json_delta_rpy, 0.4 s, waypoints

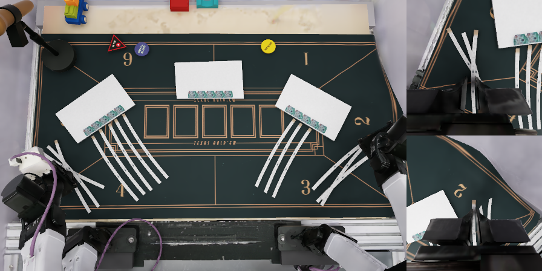R 284 -483 63, 38 -53 -76, -83 -56 -1, 8. L 189 430 21, 57 29 -77, 46 -89 0, 20. Camera 209 17 813, 12 -1 -99, -1 -100 1

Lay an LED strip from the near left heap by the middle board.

{"right": {"position": {"x": 3.4, "y": 43.3, "z": -1.6}, "rotation": {"roll": 0.5, "pitch": 1.0, "yaw": 4.2}, "grip": 0.01}, "left": {"position": {"x": -0.3, "y": -1.0, "z": 0.0}, "rotation": {"roll": -0.1, "pitch": -0.2, "yaw": -0.4}, "grip": 0.02}}
